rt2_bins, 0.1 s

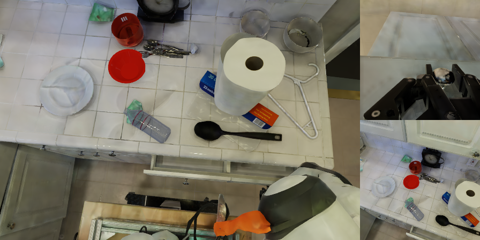R 228 -402 -140, 27 6 -96, -10 99 3, 32. Camera 227 -34 860, 26 3 -97, 10 -100 0

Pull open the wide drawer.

0 118 128 128 128 129 128 255
